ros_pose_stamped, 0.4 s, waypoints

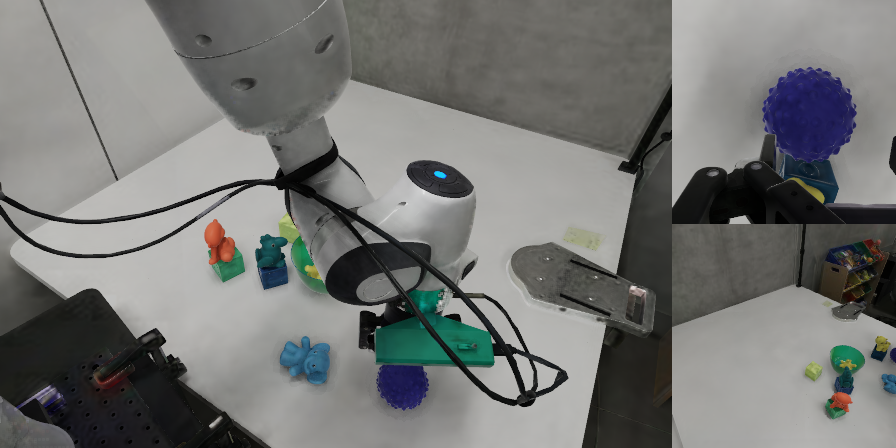R 468 -215 122, -1 0 -100, -67 75 0, 75. Camera 146 -377 718, 53 51 -68, 69 -72 1
pose: {position: {x: 0.4681, y: -0.2147, z: 0.1222}, orientation: {x: 0.357, y: -0.934, z: 0.001, w: 0.004}}
gripper: {position: 0.0754}

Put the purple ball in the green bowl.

pose: {position: {x: 0.4754, y: -0.2169, z: 0.1146}, orientation: {x: 0.359, y: -0.933, z: -0.001, w: 0.001}}
gripper: {position: 0.0760}
